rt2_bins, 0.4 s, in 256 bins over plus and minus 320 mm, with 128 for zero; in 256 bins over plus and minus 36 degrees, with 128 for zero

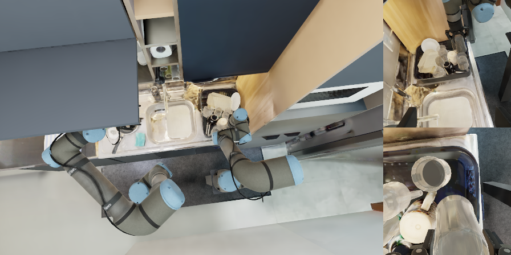R 358 -362 212, -1 0 -100, -100 9 1, 57. L 375 169 646, 9 -69 -72, -97 10 -22, 88. Camera 43 -47 1572, 25 -3 -97, -12 -99 0

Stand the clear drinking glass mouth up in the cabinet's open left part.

0 128 128 134 128 128 128 207 128 124 128 129 122 104 0
